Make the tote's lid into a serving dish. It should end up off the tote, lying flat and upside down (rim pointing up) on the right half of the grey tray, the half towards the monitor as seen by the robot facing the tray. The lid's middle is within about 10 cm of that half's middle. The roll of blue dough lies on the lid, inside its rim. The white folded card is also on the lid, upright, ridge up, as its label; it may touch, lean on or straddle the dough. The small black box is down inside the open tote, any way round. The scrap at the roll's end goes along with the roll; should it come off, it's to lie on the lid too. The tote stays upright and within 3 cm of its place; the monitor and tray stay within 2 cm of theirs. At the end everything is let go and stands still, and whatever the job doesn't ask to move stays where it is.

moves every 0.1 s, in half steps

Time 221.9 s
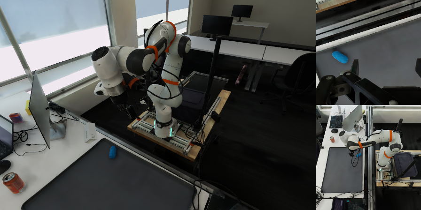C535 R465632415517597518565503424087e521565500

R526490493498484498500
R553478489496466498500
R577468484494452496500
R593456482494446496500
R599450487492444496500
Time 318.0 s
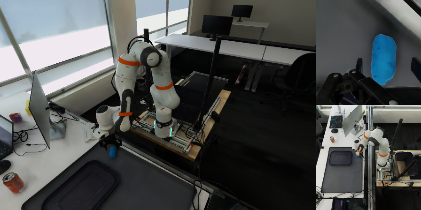C535 R423729443501600501600499509076e483571472

R494522494
R496522494
R498522494
R498524494
R498520492
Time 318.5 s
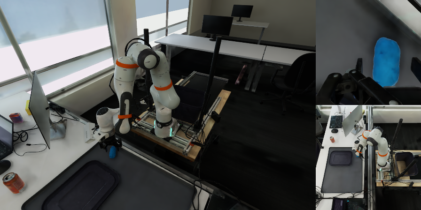C535 R423733444501600501600499509076e479572470

R500514492498500502460
R500508490498500502460
R500504490498500502460
R498502490496498502460
R500500490496498502460
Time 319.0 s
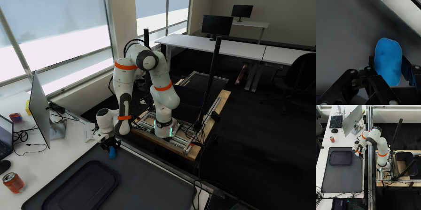C535 R423734443501600501600499509039e478573469

R500500494498498502460
R500500494498500502465
R498500494498500502467
R498500494498500502467
R498500494498500502467
R498500494
R498500494
R498500494
R498500494
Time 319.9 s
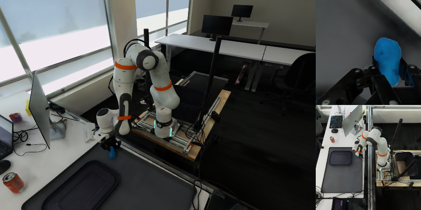C535 R423734443501600500600499510033e478573469

R498500494
R498500494
R498500494
R498500494
R498500494
R498500494
R498500494
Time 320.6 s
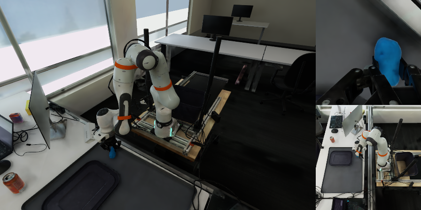C535 R423734443501600500600499509033e479573470

R498500494
R498500494
R498500494
R498500494
R498500494
R498500494
R496454494
R496406492
R484382457
R477368431
R474392417
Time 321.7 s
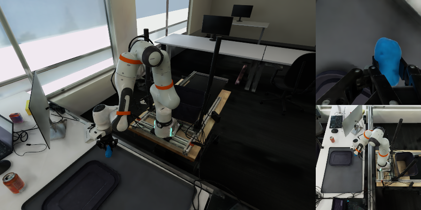C535 R419722435499600497599501511033e485570473

R472426417
R474458421506502498490
R480480449508504496490
R476492449508504496490
R471496445508504496490
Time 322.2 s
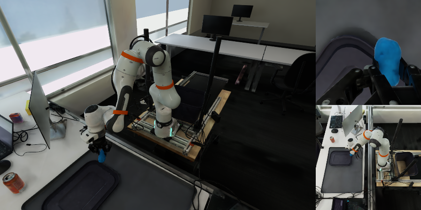C535 R414714420498600496599502511033e486570471

R463496432508502496490
R471496447510502496490
R469496442510502496490
R465496438510504496490
R459494430508504496490
